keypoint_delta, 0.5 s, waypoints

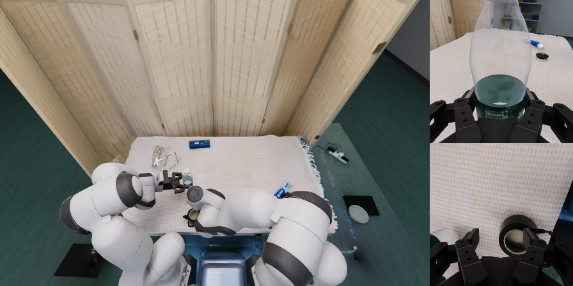R -112 996 334, -4 98 19, 19 19 -96, 62. L -197 1001 484, 90 36 25, 28 -3 -96, 59. Camera 1138, -2 79 62, 100 3 0

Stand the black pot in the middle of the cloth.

R466508497502501501500500492 L494519506493480555511474478
